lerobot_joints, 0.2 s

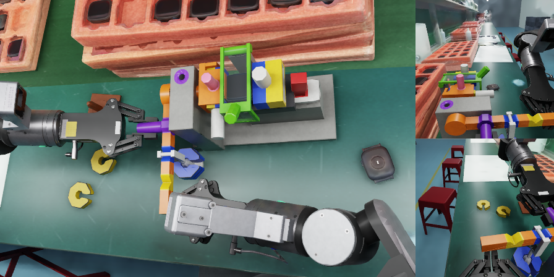R joints -31 24 -20 -123 -8 6 54, 177 63 121, 11 93 -35, 99 -11 1, 1. L joints -74 70 125 -100 -56 -36 -37, 292 111 139, 6 -95 -30, -100 -6 0, 18. Camera 149 -197 696, 21 34 -92, 8 -94 -34
{"right_j1.pos": -31.4, "right_j2.pos": 23.6, "right_j3.pos": -20.0, "right_j4.pos": -122.7, "right_j5.pos": -7.7, "right_j6.pos": 5.7, "right_j7.pos": 54.1, "right_grip.pos": 2, "left_j1.pos": -73.6, "left_j2.pos": 69.7, "left_j3.pos": 125.4, "left_j4.pos": -99.5, "left_j5.pos": -55.8, "left_j6.pos": -35.7, "left_j7.pos": -37.0, "left_grip.pos": 25}

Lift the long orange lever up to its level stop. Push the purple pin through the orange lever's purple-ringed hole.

{"right_j1.pos": -31.4, "right_j2.pos": 23.6, "right_j3.pos": -20.0, "right_j4.pos": -122.7, "right_j5.pos": -7.7, "right_j6.pos": 5.7, "right_j7.pos": 54.1, "right_grip.pos": 2, "left_j1.pos": -73.5, "left_j2.pos": 69.6, "left_j3.pos": 125.4, "left_j4.pos": -99.3, "left_j5.pos": -55.8, "left_j6.pos": -35.8, "left_j7.pos": -37.0, "left_grip.pos": 47}
